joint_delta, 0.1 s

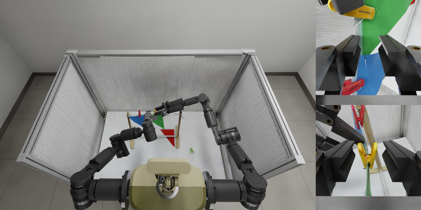R joints -30 93 75 -42 73 86 -60, 542 57 468, -3 89 -45, 97 -9 -24, 37. L joints -139 -108 157 -101 -7 123 10, 506 107 446, 58 2 -81, -80 -14 -58, 24. Camera -124 26 1543, 56 2 -83, 1 -100 -1

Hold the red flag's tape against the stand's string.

R500500500500500500500502 L500500500500500500500501
